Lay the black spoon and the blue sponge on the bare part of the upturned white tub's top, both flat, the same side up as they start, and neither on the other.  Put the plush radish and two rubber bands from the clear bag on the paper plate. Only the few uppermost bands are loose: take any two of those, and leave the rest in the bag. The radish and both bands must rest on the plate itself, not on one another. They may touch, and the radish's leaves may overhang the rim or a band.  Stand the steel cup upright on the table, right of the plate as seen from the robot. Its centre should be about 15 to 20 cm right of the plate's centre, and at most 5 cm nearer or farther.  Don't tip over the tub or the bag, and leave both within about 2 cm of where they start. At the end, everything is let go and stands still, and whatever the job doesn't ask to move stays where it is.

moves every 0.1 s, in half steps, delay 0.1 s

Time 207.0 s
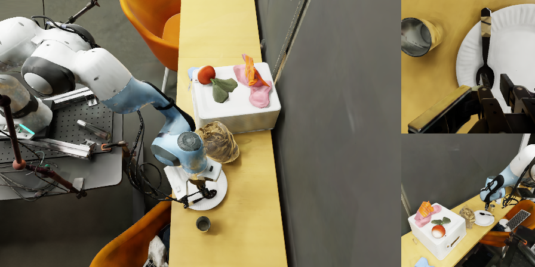C563 R496771331510598485457518588020e406639382

R496562487
R499590482
R504608476
R517598475
R525582477496496496500
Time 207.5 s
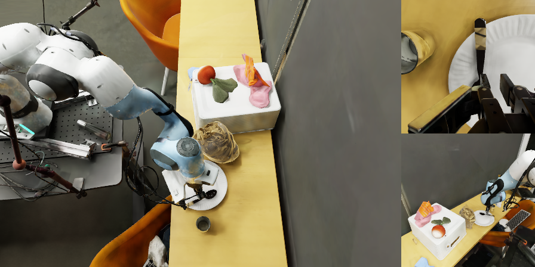C563 R492783330507599486457516589020e407645380

R531564480496496496500
R534552483497496494500
R531538486497496494500
R527528487
R524522487
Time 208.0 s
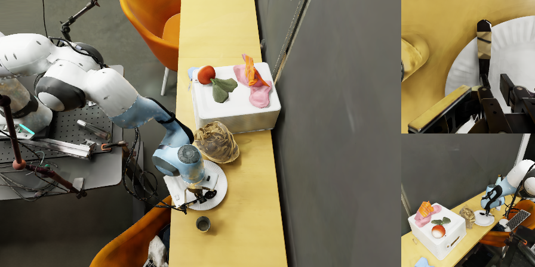C563 R493790329507599485457516589020e408653378

R521518490
R520518491
R518518493
R514516497
R510516499
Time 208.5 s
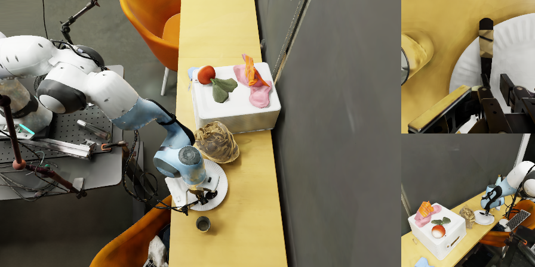C563 R495790327509598485457517589020e408654377

R508516500
R508516500
R508516500
R507516501
R507516501
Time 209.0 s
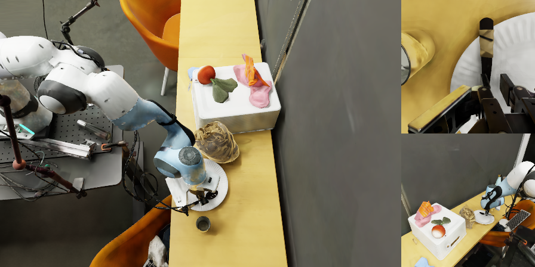C563 R495790327509598485457518589020e408655377

R507516501
R507514501
R506508503
R506502503
R504496504
R504490504
R503484506
R501478507
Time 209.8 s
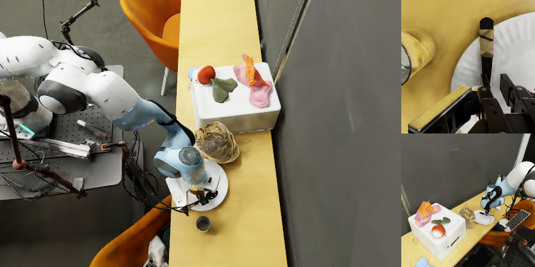C563 R495790327509598485457518589020e408654377

R500466508499496501505
R499454510499498501505
R496456510
R490464510
R486474509
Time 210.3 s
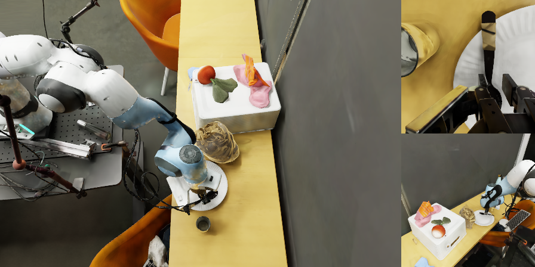C563 R497787327511598484457519588026e408653378

R483480509
R484482507
R486482506
R490484501
R493490499
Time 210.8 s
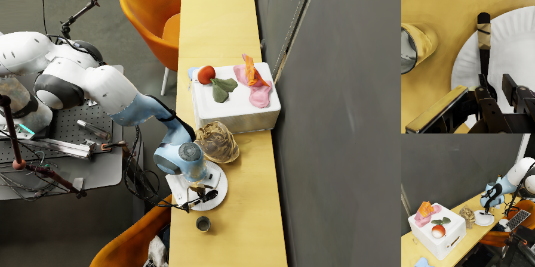C563 R496784329509598484456518588026e407650379

R496496499
hold
R500504500
R501504499
R503504500
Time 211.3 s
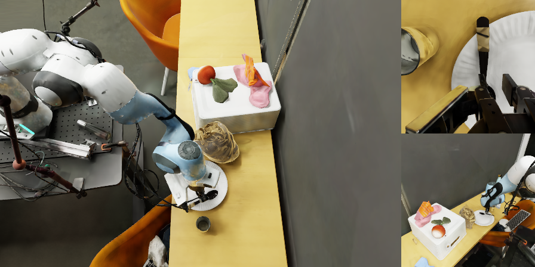C563 R495784328509598484456518588026e407649379

R503504500
R504502499
R506502500
R506502500
R506502500
R506502500
R506502500
R506502500
R504502499
R504504499
R503504500
R501506499
R501504499
hold
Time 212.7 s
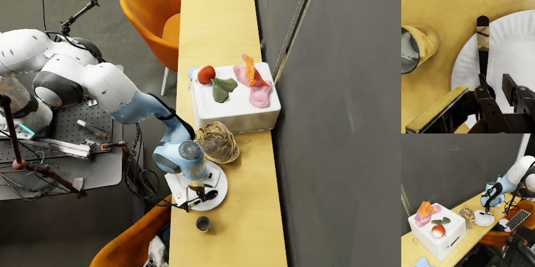C563 R495784329508598484456518588026e407649379

hold
hold
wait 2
R506506494501496499500
R510512490501494499500
R513518487501494499500
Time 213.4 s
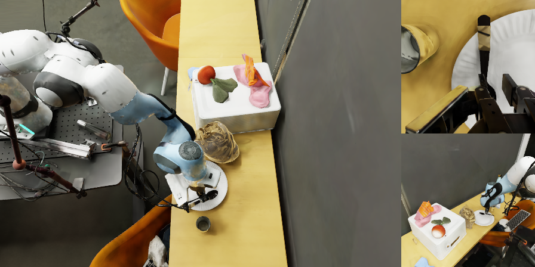C563 R496784328509598484455518587026e407650379

R516522487501494499500
R514526494
R513526499
R510526501
R510526501
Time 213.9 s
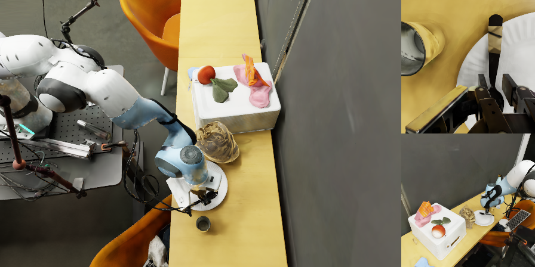C563 R497788326509598483453519586026e408655378

R508526503
R508524503
R507518504
R507510504
R506504506
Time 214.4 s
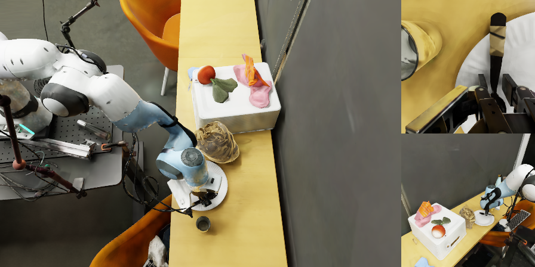C563 R498792325509598483452519586026e408658377

R504500504
R504500504
R503500506
R501500504
hold
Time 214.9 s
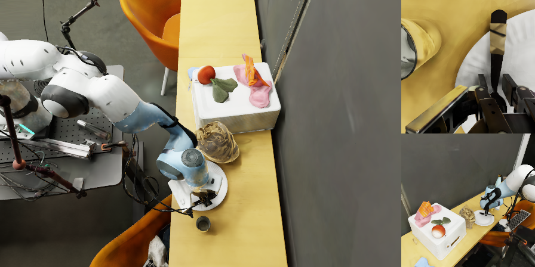C563 R498792326510598484453518586026e408659377

hold
hold
hold
hold
hold
hold
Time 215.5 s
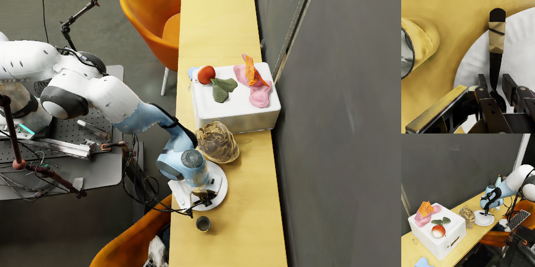C563 R498792326510598485453518586026e408659376

R499500499500500500474
R499500499500500500474
R499500499500500500477
R500500500500500500487
R500498500500500500491
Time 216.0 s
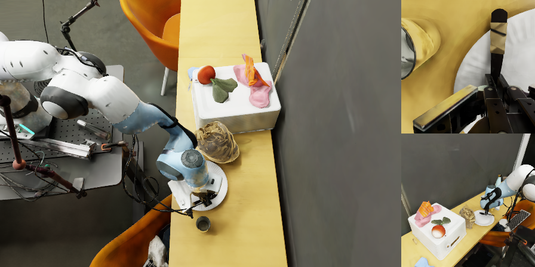C563 R498792326510598485453518586009e407658376

R499498501500500500491
R499498501500500500491
R499498501
R500498500
R500498500
R500498500
R500498500
R500498500
R500498500
R500498500
R500464506500502500491
R499430510501506499491
R496388516501508499491
R487358521503512500491
R477342534501514501491
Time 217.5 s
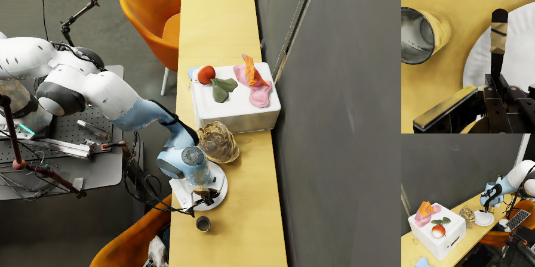C563 R502780326513598485454519587009e406650377

R469336540503516503491
R459344555500518503491
R455352565500518503491
R449368585500518503491
R446378599501520501491
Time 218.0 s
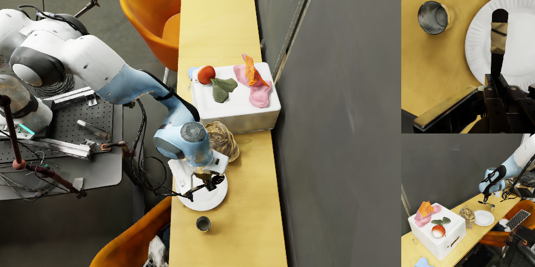C563 R502751335513598486460518590009e401628385

R446398616500520500491
R446412625500520500491
R458430633500520500491
R469442636500520500491
R493458634499520499491
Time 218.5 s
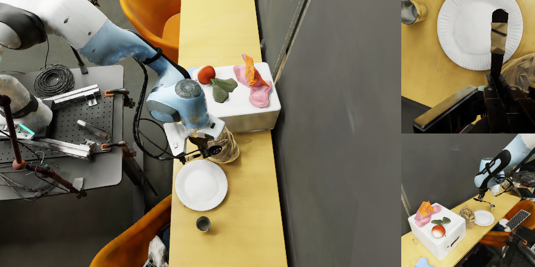C563 R498735361512598486468517593009e394613398

R513470632499518499491
R537486624497518497491
R557496616497518497491
R579506607496518499491
R596518602494518497491
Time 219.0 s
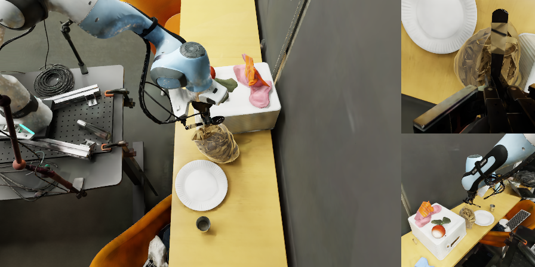C563 R503731389512599487476515596009e392612409

R609530600493518496491
R616538605493516496491
R616550607496516496491
R619558610496516496491
R602584593497512494491
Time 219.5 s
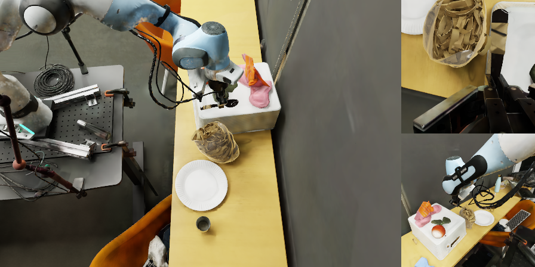C563 R519734409511598485484517597009e399627416

R586606578499510496491
R562610554499506496491
R548602537501504496491
R537582525
R528564520503504497491
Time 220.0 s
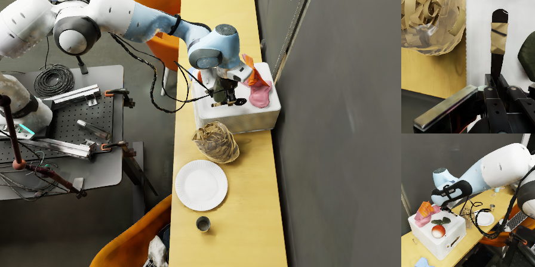C563 R527750417511598482486519597009e406647418

R523540520503504497491
R518524521506504497491
R514516523506504497491
R510512521506502497491
R503508520504502499514
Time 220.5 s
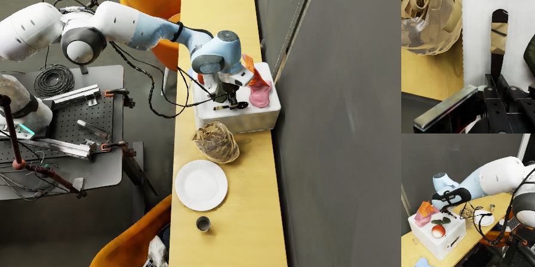C563 R529754417512598482487520597009e407654417

R497504520504502499513
R497504517503502500513
R497504514
R497504514
R497504514
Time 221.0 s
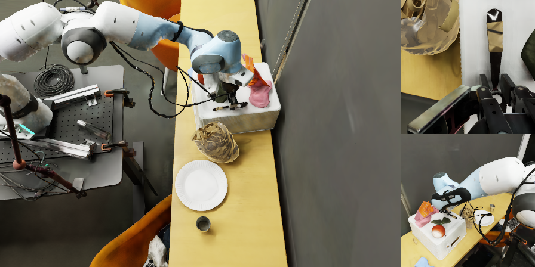C563 R529754417512598483487519597022e407654417

R497504514
R497504514
R497504511
R499502507
hold
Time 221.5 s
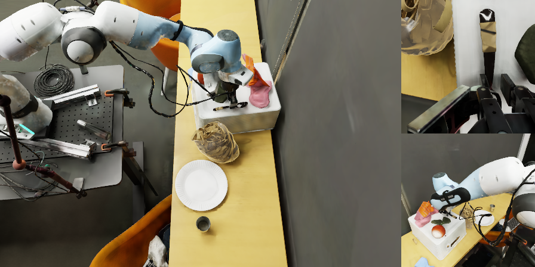C563 R529754420512598484488517598022e407654418

R499502496
R500502494
R500502494
R501500496
hold
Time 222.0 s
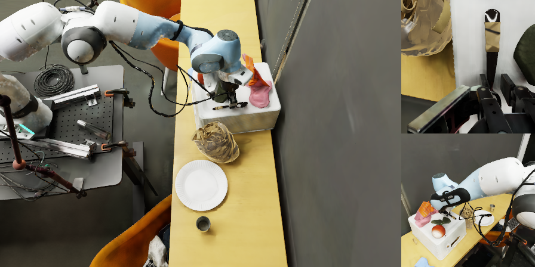C563 R528755419512598484488518598022e407654418

hold
hold
hold
R496470504504502496500
R492440508507506493500
R472414492511510489500
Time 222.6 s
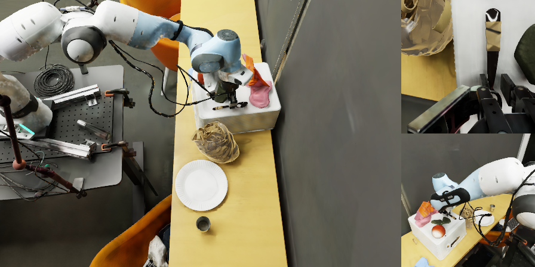C563 R529753419513598484489517598022e406650418

R448396473516514487500
R418414441518514487500
R391440417518514490500
R373466404518510490505
R364482401518508490506
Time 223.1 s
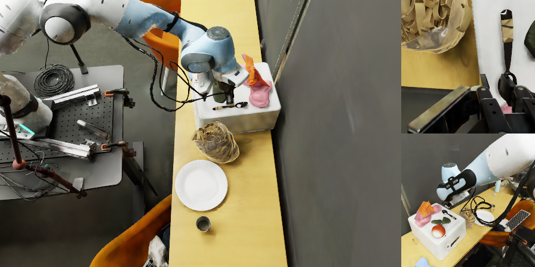C563 R524740407521597490502509600023e401632417

R371486414517504491506
R383484431517502491500
R414480470513498493500
R441480500508494494500
R463480520506492494500
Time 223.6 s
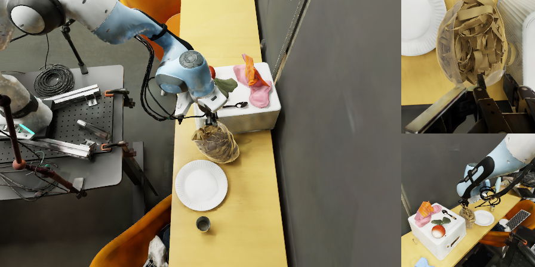C563 R508740390523597495509503600029e396617411

R477484528504490496500
R484488524504490496500
R487490518504492496500
R489490514503494497500
R492492506
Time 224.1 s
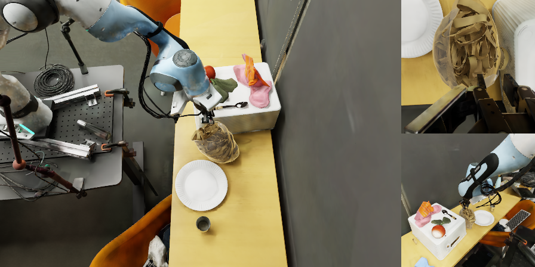C563 R506738394525597498507501600029e393614410

R494494500
hold
hold
R501504499
R503504500
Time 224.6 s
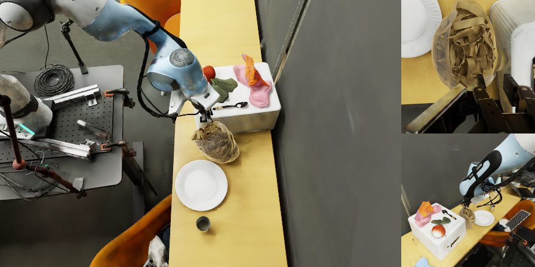C563 R505738394525597499505500600029e392612409

R503504500
R504504499
R504504499
R504504499
R504504499
R504504499
R504504499
R504504499
R504502499
R506502500
R506500500
R506500500
R506498500
hold
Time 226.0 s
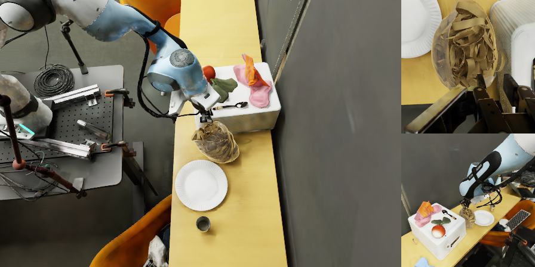C563 R505738394525597498505500600029e393612409

hold
hold
hold
hold
R493524499
R487550499
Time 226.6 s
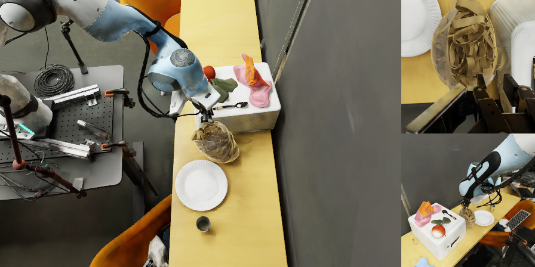C563 R505738394525597498505500600029e393614409

R486568500
R486576500
R492568503
R497554503
R504542504
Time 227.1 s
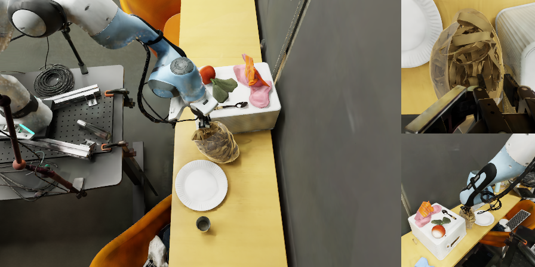C563 R503751393524597496505503600029e397618410

R510536504506500497500
R511524506506500497500
R510514504506500497500
R508506506504500496500
R507500504504500496500
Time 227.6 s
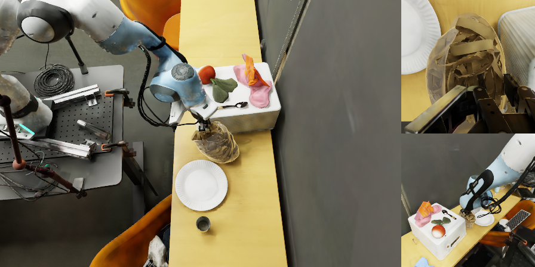C563 R503755393524597496506503600029e399622409

R506500506506500497500
R503500506506500497500
R501500504
hold
R500500500501498499471
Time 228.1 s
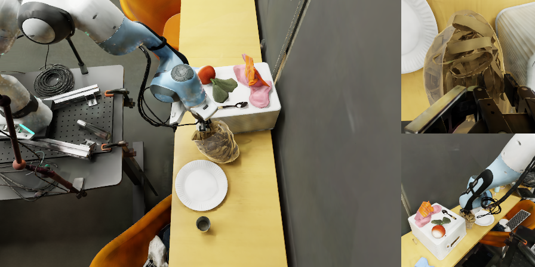C563 R504755393525597498506501600029e399622409

R499500501500498500471
R499500501500500500473
R499500501500500500479
R499500501500500500479
R499500501500500500479
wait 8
R489464500500498503490
R480430500
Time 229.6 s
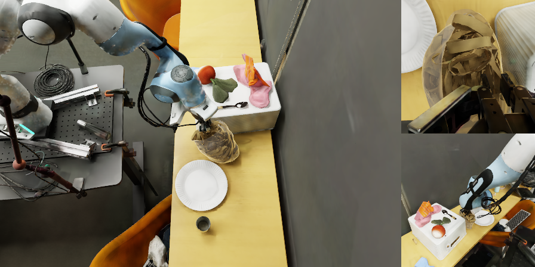C563 R504755394526597498506500600021e398620408

R462392482499496507490
R439368462499494513490
R422392419500492517490
R412426384499492518490
R408470357499492518490
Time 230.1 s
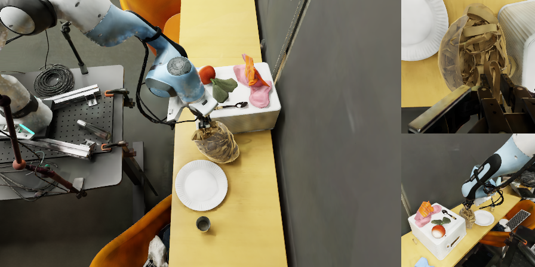C563 R501738385525597499503500600021e393612405

R412498347499492518490
R419526352500492517490
R429540361500490517490
R442564380503490517490
R452586393504492516490
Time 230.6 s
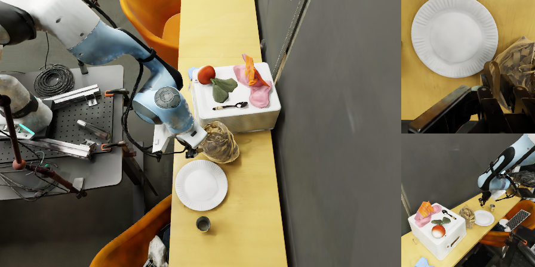C563 R488742355517598498498503600021e392611393

R467608405504492513490
R480624412504494513490
R494634421503494511490
R506640429503494508490
R518640450503496506490
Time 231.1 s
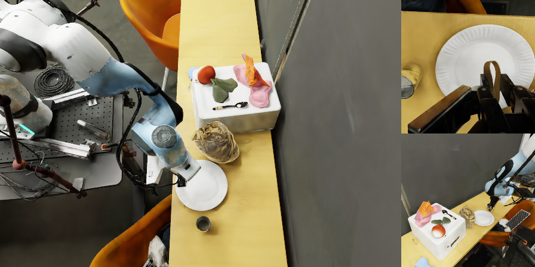C563 R480764338510600499494501600021e399623383

R527638467
R533624482
R537608489
R534588491
R531570491
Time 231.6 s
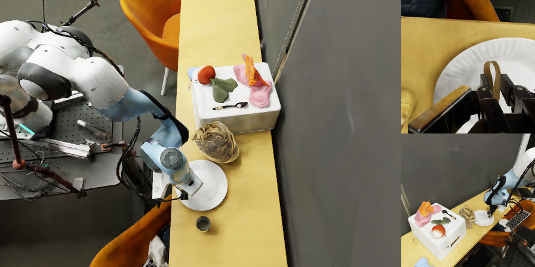C563 R482786336507600501493500600021e405640378

R525544489
R523522489
R518508490
R514502491
R504498493499500499514
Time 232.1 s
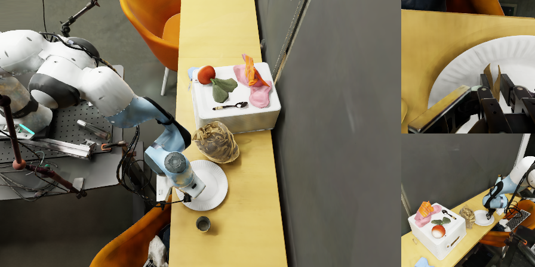C563 R484791335508600500493500600021e406647377

R499496493500500500509
R497496494500500500509
R499496496
R497496497
R499496499
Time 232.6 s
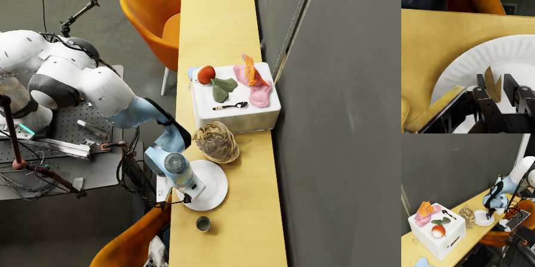C563 R484791334508600500493500600030e406647377

R499496499
R499496499
R499496499
R499496499
R499496499
R500496500
R499496501
R500496503
R499496501
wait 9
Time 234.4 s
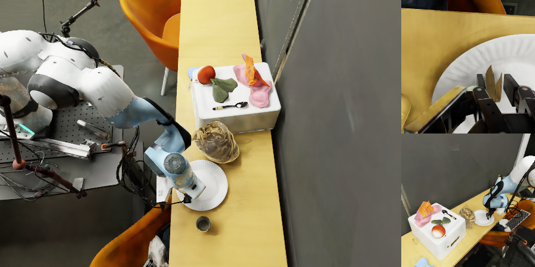C563 R484791334508600500493500600030e406645377

R497466500499502499500
R494436500500504497500
R492396506500508494500
R487368513499510493500
R486354531499512493500
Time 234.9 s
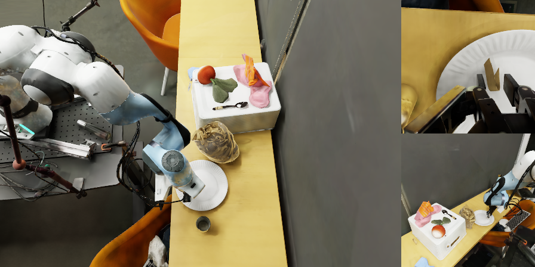C563 R484780334511599500494501600030e404637378

R482352550499514493500
R483360568499516493500
R482368578499516493500
R492380588499518493500
R503390593499520493500
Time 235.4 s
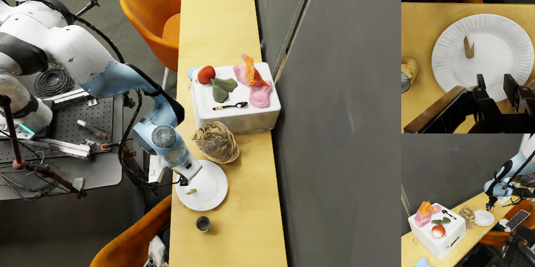C563 R484754346516599500499500600030e396617386

R523408599499520493500
R540424602497520492500
R557446605497518492500
R568462602496518493500
R581476597496516493500
